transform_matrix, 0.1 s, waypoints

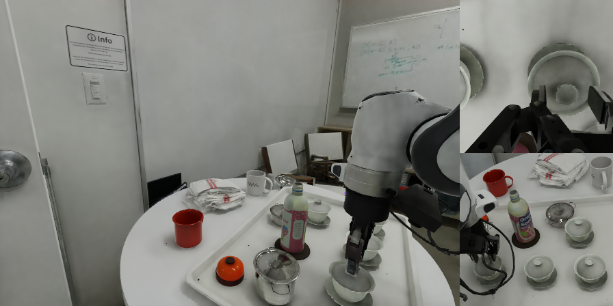R 469 142 98, 0 0 -100, -1 100 0, 45. Camera 425 611 435, 61 -75 -26, -77 -64 2
matrix: -1.000 -0.008 0.001 0.469 -0.008 1.000 0.003 0.142 -0.001 0.003 -1.000 0.098; gripper: 0.045

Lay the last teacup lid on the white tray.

matrix: -1.000 0.009 0.003 0.470 0.009 1.000 -0.003 0.141 -0.003 -0.003 -1.000 0.093; gripper: 0.046
